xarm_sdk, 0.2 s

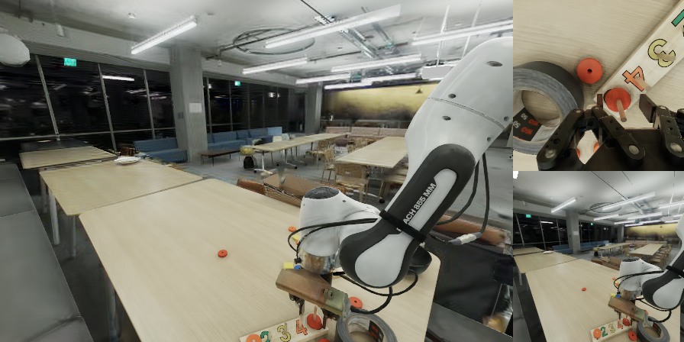R 408 153 32, -1 -1 -100, 98 22 -1, 53. Camera 210 557 539, 67 -69 -27, -72 -70 -1
arm.set_servo_cartesian([407.9, 152.6, 31.8, -179.5, 0.4, 102.5])
arm.set_gripper_position(530)

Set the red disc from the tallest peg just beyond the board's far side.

arm.set_servo_cartesian([405.7, 149.2, 26.4, -179.7, 0.3, 102.5])
arm.set_gripper_position(538)
